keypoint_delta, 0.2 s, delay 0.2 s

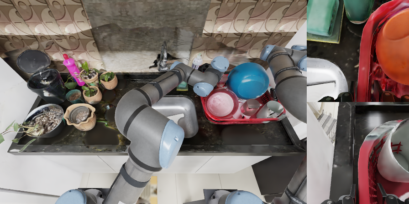R 738 764 523, 1 89 -45, -100 0 -1, 35. L 295 766 612, 0 97 25, 100 -3 8, 31. Camera 859, -1 82 57, 100 1 0

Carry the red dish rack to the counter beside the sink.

R497449518505500499496500499 L500440483504500500495501499
